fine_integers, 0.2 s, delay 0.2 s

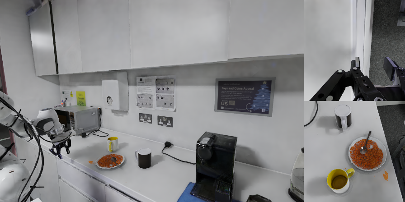R 323 281 59, 24 2 -97, -97 -4 -24, 46. Camera -101 -767 552, 80 58 -14, 59 -81 -2
32291,28099,5893,-21337,20386,-2445,4583

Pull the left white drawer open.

31310,35415,-141,-19516,18807,-5098,4561
